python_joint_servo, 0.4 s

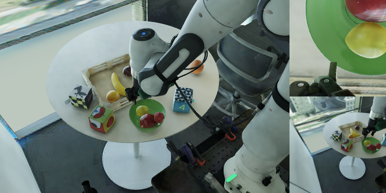R joints 0 5 18 -146 -11 154 32, 454 142 116, 7 -3 -100, 6 100 -2, 70. Camera -72 493 879, 53 -37 -76, -57 -82 0
arm.servo_j([-0.002, 0.091, 0.308, -2.547, -0.188, 2.695, 0.557])
arm.gripper.move(0.070)

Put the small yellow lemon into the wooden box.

arm.servo_j([0.002, 0.025, 0.329, -2.629, -0.134, 2.765, 0.538])
arm.gripper.move(0.071)
